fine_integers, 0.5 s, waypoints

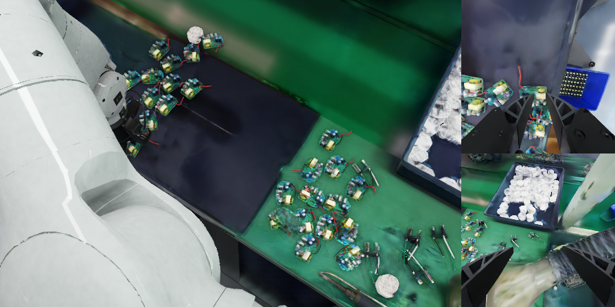R 357 -316 229, 53 14 -83, 25 -97 -1, 89. L 183 518 33, 1 0 -100, -98 -18 -1, 31. Camera 39 141 805, 31 20 -93, 55 -83 0
35681,-31580,22861,-29131,-3625,-8775,8925,18347,51761,3331,-24094,20134,-95,3113

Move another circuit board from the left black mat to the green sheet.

35681,-31580,22861,-29131,-3625,-8775,8925,18011,51852,2066,-24138,20107,-23,3012
